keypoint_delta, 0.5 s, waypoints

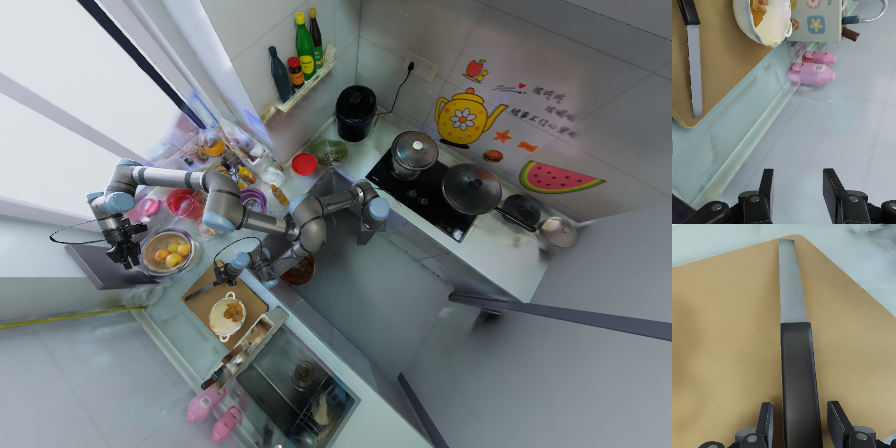R -685 1152 -10, -63 71 -30, -43 0 90, 43. L -927 825 51, 17 48 -86, 25 -86 -44, 40. Camera 1201, -3 96 27, 100 3 0

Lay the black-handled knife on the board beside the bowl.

R506466502502500496498500504 L500501499502496499499503503
